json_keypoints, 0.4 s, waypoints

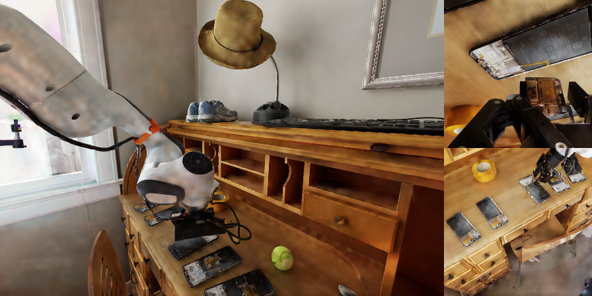R 625 -203 248, 35 44 -83, -78 62 1, 46. Camera 232 -642 638, 78 60 -19, 61 -79 0
{"arm": {"points": [583.6, -255.8, 346.9, 651.1, -223.6, 247.4, 599.3, -182.2, 247.8]}}

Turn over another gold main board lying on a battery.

{"arm": {"points": [560.2, -260.5, 303.2, 632.7, -200.5, 227.6, 613.2, -182.6, 227.6]}}
